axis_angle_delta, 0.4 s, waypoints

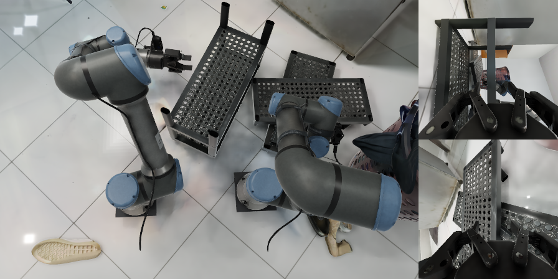R 270 -495 119, 55 -31 -78, -82 0 -58, 78. L 518 1 196, -15 -99 0, 0 0 100, 70. Camera -123 -33 1273, 28 -3 -96, -4 -100 1

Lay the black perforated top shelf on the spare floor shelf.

right position: -2.4 2.0 3.9; rotation: -0.37 -0.81 -0.45 0.1; gripper: 7.9
left position: 0.2 1.0 3.8; rotation: 0.00 -0.02 -1.00 0.2; gripper: 7.0
